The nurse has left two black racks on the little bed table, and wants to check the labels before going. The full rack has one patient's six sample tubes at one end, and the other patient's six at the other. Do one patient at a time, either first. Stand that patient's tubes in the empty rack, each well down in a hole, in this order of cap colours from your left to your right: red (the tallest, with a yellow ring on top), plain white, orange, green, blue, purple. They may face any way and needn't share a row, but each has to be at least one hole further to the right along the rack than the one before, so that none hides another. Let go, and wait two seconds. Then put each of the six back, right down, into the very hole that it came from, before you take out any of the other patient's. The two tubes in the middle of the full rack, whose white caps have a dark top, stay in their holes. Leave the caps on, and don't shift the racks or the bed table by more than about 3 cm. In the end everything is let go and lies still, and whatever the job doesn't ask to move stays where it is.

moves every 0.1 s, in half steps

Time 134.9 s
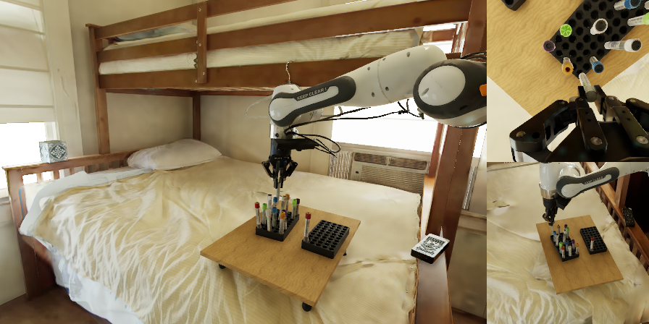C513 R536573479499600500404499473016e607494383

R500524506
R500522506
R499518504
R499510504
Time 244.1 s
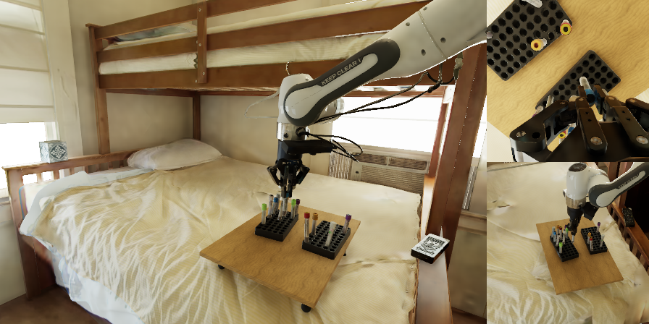C513 R537569443499600502404500472016e616466359

R440560525
R470546517
R488524511
R495506506
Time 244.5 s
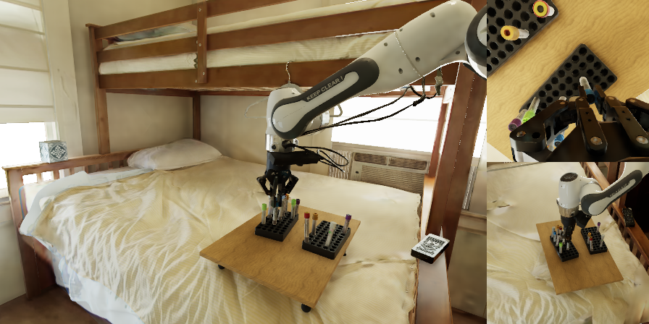C513 R530578446500600500404500473016e611473366

R496498505
R499496502
hold
hold
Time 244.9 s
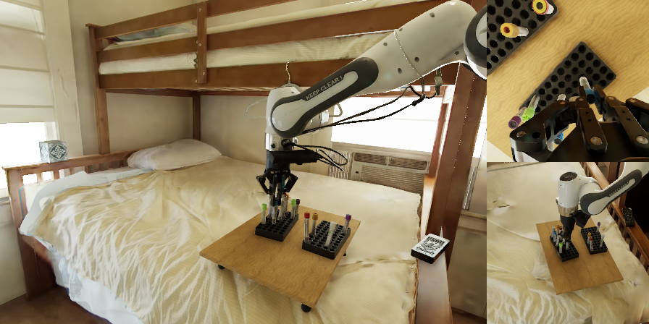C513 R530577446500600500404500473016e611473366

hold
hold
hold
hold
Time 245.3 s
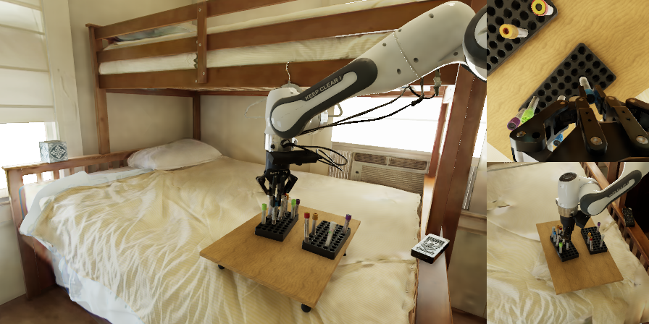C513 R530578446501600500404500473016e610473366

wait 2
R502500501
R502502501
R500506500
R499510502
R499518502
R497524503
R497526503
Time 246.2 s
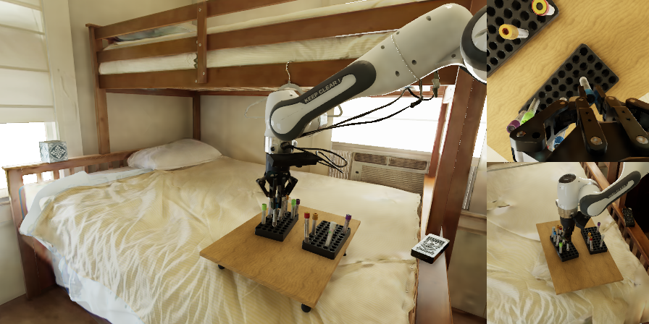C513 R530579446501600499404501473016e610474367

R497528503
R499528502
R497524503
R497516503
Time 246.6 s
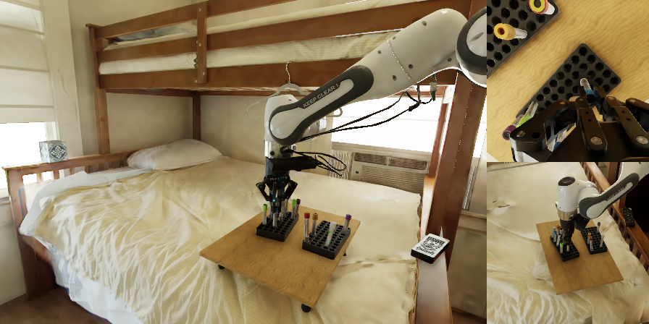C513 R530583446502600498404502473016e609475368

R496508502
R496504502
R496502502503500505490
R496502502503500505490
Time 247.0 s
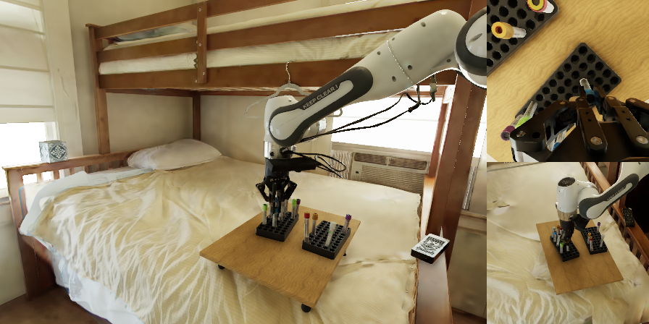C513 R530583446502600499404501473016e609475368

hold
hold
hold
R503498497
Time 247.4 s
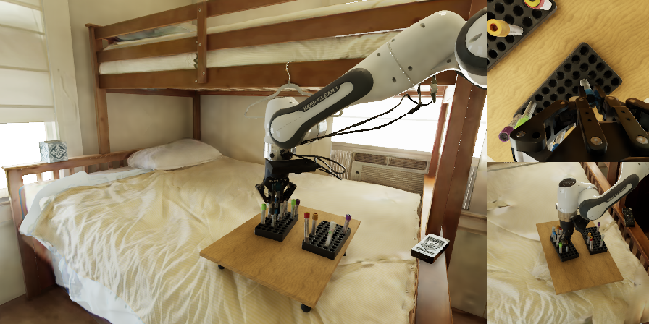C513 R529584447500600500404500472016e609475368

R504496498
R504496498
R504496498
R503496497
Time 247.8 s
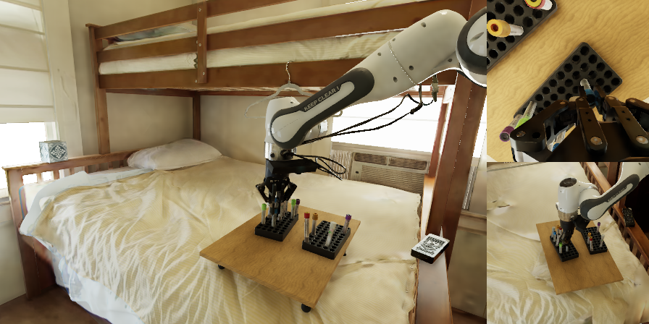C513 R530584447500600500404500473016e609475368

R503496497
hold
R500498497500500500519
R500500497498500499519
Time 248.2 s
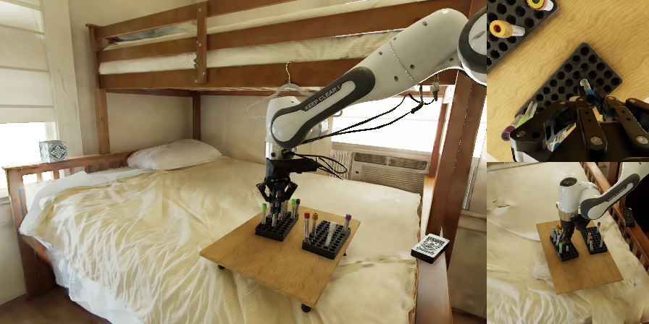C513 R530583447500600500404500473020e610475367

R498500499498500499519
R498500499498500499510
R500482497
R501464496
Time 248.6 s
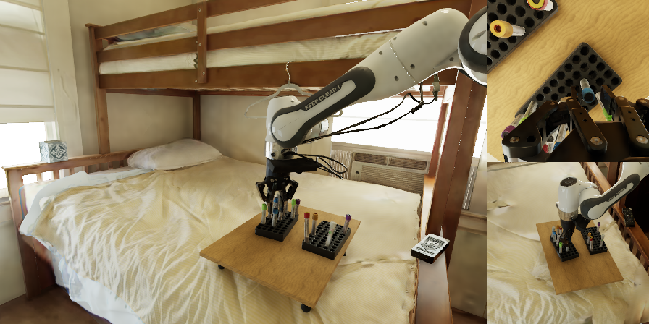C513 R530583447500600501404500473035e610474367

R504438495
R508416494
R546422489499500502500
R587438484
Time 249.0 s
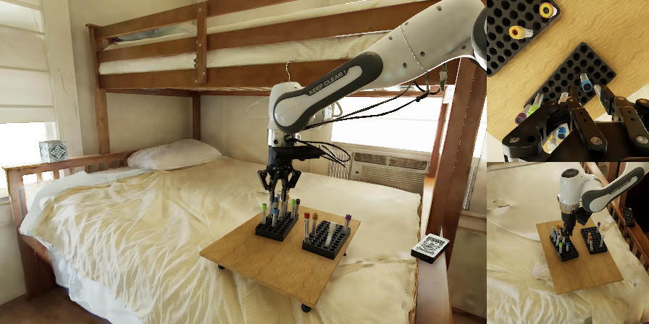C513 R532573446499600501403500474034e613470363

R634468477496498505500
R666490470496496505500
R679504465499496507500
R681508462502496510500
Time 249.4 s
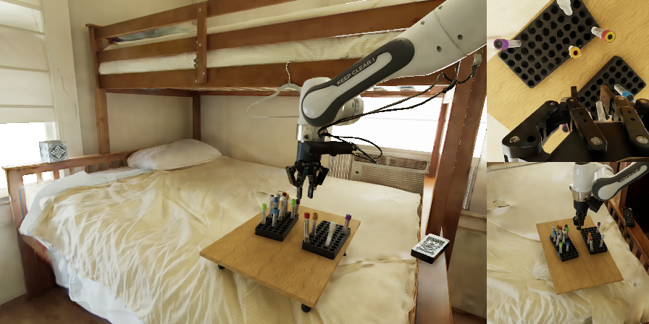C513 R555571445497600498404496474034e623462355

R668508459502498510500
R656506461502498510500
R628502466504496508500
R603500474505496507500
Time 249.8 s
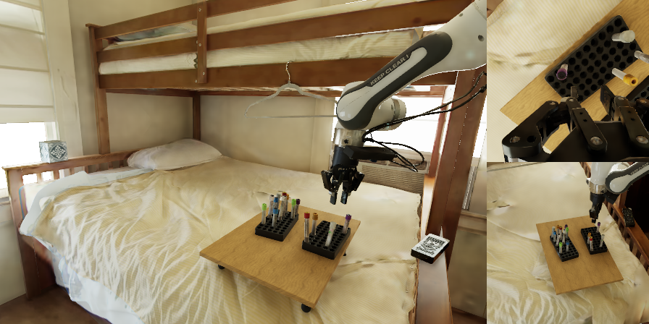C513 R579572440493600497404492474034e631456345

R568498481506496505500
R543496489505496504500
R519496496505496504500
R507494501
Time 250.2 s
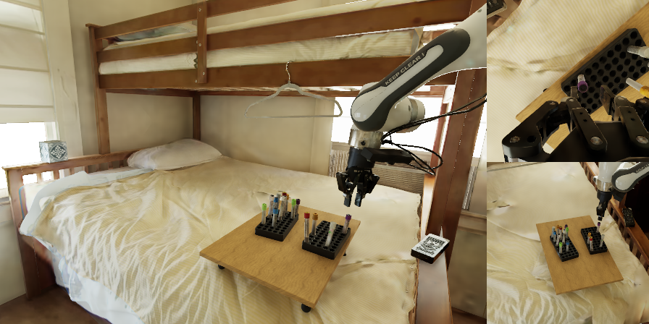C513 R586573437492600498404492474034e634454340

R500494506
R498494509
R497494510
R497496510
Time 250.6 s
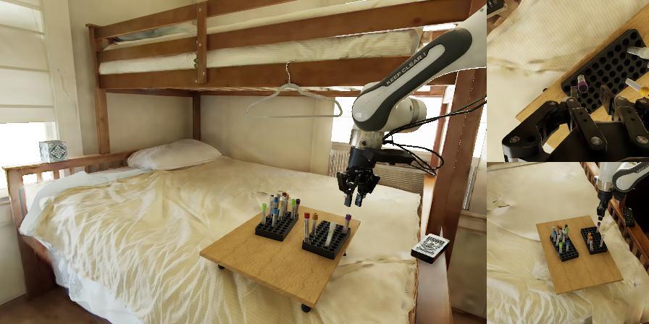C513 R586572437491600499404491474034e634454339

R498496509
R500496506
R499498504
hold
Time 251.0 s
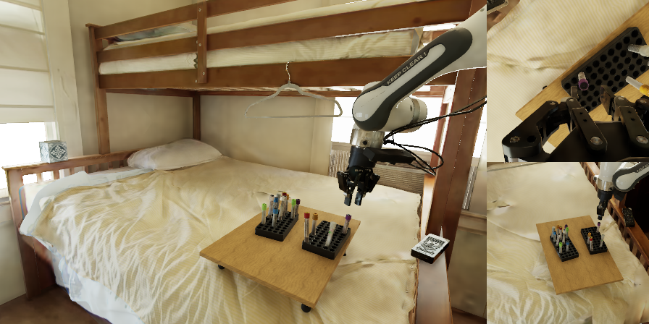C513 R586572438491600499404491473034e634454339

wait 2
R495516503
R490532505
R489558504
R487580502
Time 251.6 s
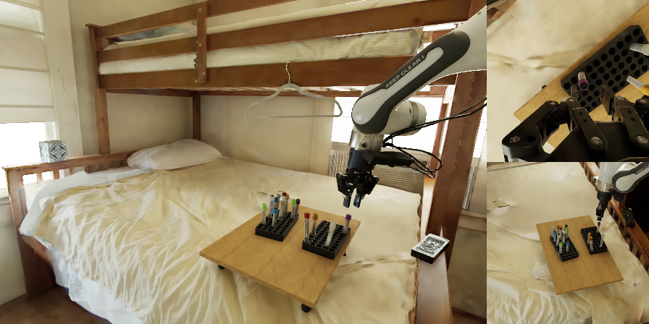C513 R586575438490600500404491472034e634455341

R490578499
R494566498
R496542499
R497522500
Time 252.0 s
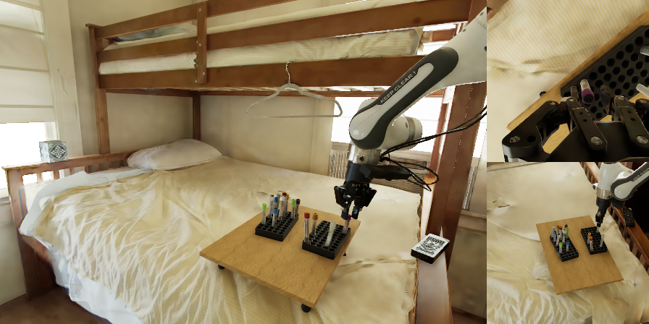C513 R585584438490600500404490473034e632456345

R497512500
R497508500
R497508500
R497508500
R497506500
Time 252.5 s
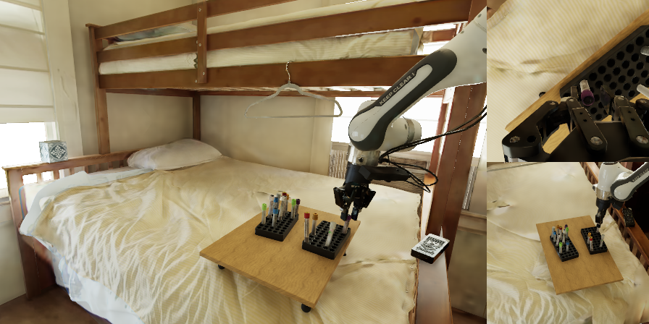C513 R585584438490600500404490472034e632456346

hold
hold
hold
hold
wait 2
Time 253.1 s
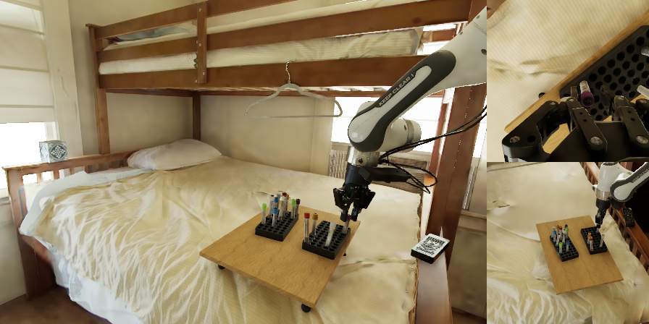C513 R585585438490600499404490472034e632456346

hold
R502498501501500498466
R502496501501500498466
R501496498500500500469
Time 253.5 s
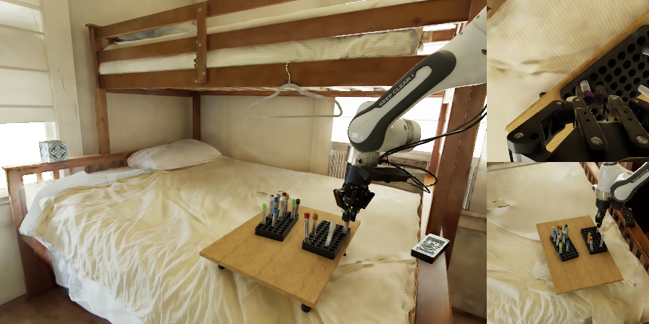C513 R585585438491600500404491473022e632456346

R501496496500500500478
R502484491500500500485
R505470488500500500485
R503428490500500500485
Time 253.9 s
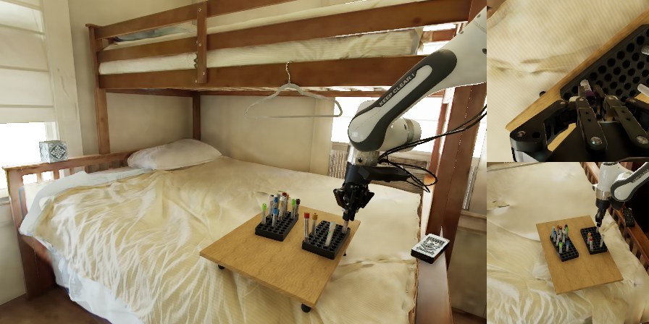C513 R585584438491600500404491473016e632456345

R503390490
R478360495497500497490
R453346500498500496490
R411374500498500493490
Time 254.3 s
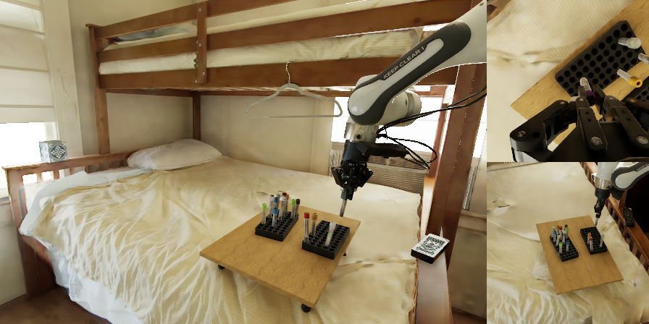C513 R580565439491600502404492473016e633454339

R377408501498500490490
R352454501495500488490
R339486508493500486490
R340526516492500488490
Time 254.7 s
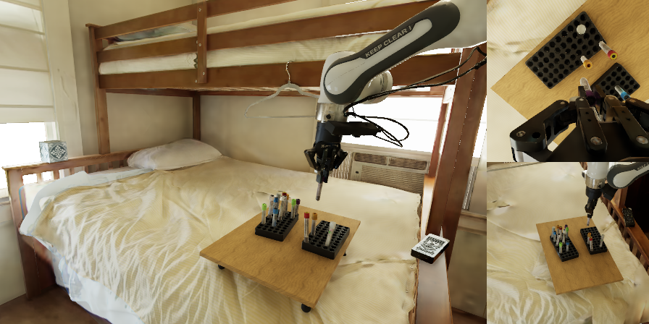C513 R559555438496600504404497472016e629456342

R344554523492500491490
R377586525491500492490
R410606523491500495490
R448604519493500496490
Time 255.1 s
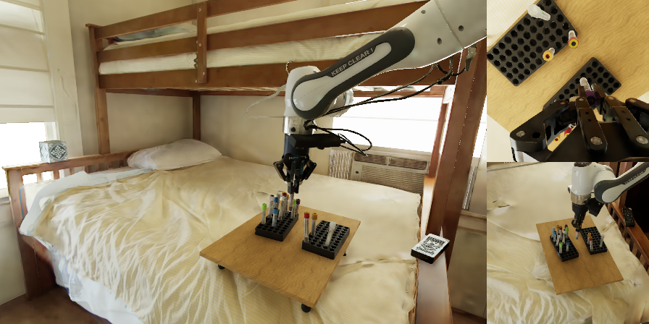C513 R541564440499600502404500472016e620462354

R472594518
R487566512
R495544509
R498520506
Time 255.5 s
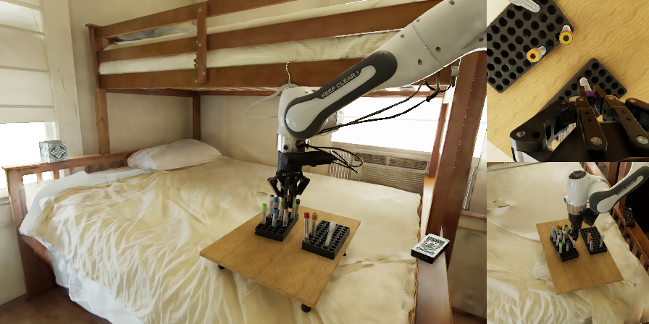C513 R538577441500600500404500473016e616467361

R499508504
R499502504
R500502503
R500502503
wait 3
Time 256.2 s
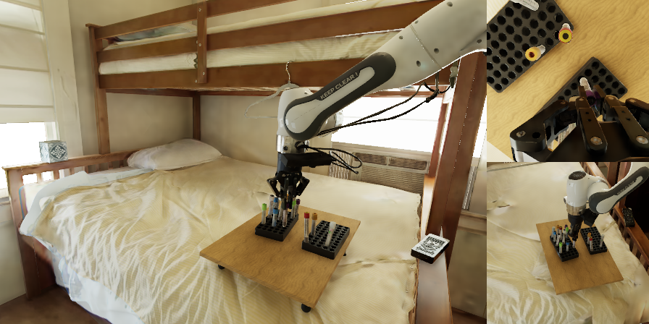C513 R538578442500600500404500473015e616468362

hold
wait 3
R504498501
R506498502
R505500504
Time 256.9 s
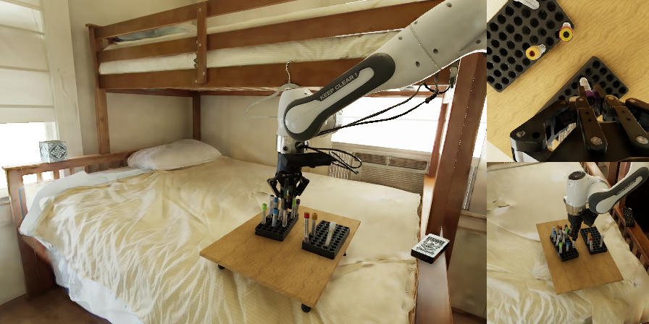C513 R538578442500600500404500473015e616468362

R503504503
R502508501
R502512501
R500516503
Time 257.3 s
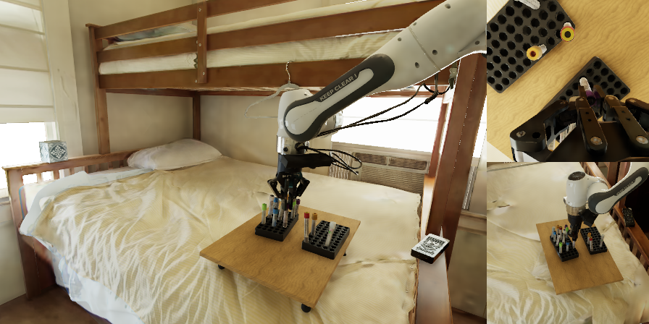C513 R538579442500600500404500473015e616468362

R500522503
R499524504
R499528502
R500522500
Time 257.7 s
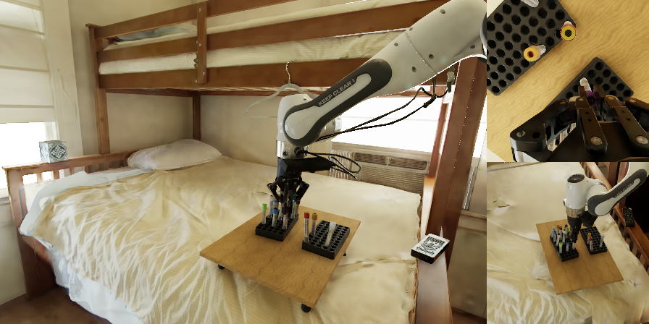C513 R538582442500600499404500473015e615469363

R500518500
R501510498
R503504500
hold
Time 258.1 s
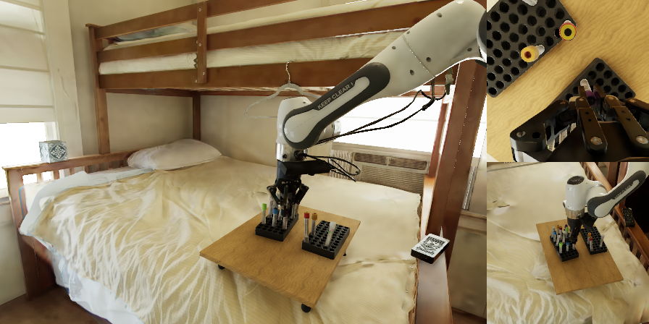C513 R538584442500600499404500473015e615470364

hold
hold
R503500500502500501519
R504500498500500500519
R504500498500500500519
